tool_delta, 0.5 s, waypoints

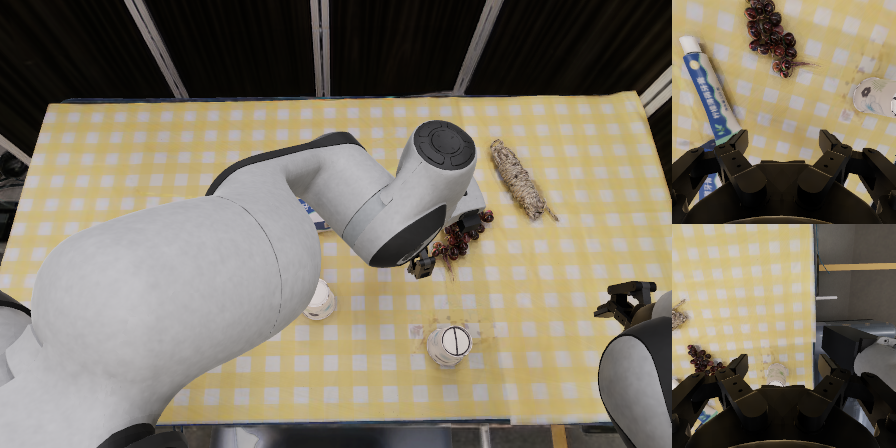R 360 616 67, 0 100 0, -6 0 -100, 85. L 116 740 257, 0 100 0, 28 0 -96, 85. Camera 864, -1 93 37, 100 1 0

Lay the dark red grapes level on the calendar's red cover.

R500500500500500500500 L664471533500500458499
